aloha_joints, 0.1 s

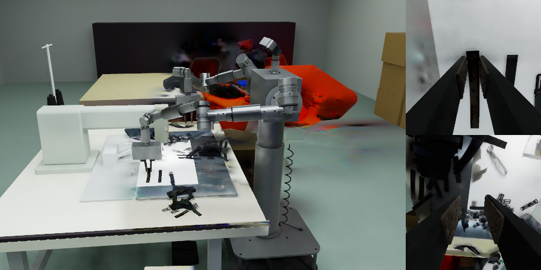R joints 141 -57 -108 -104 77 119 -39, 381 -314 171, -1 0 -100, 99 15 -1, 30. L joints 1 94 5 -31 -124 61 53, 617 33 20, -1 -25 -97, -100 2 1, 16. Camera 504 1777 839, -9 -93 -34, -99 10 0
[0.009, 1.636, 0.091, -0.539, -2.164, 1.058, 0.929, 0.20, 2.465, -0.992, -1.881, -1.815, 1.337, 2.074, -0.686, 0.38]

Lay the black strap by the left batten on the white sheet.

[0.009, 1.636, 0.091, -0.539, -2.164, 1.058, 0.929, 0.43, 2.465, -0.992, -1.881, -1.815, 1.337, 2.074, -0.686, 0.38]
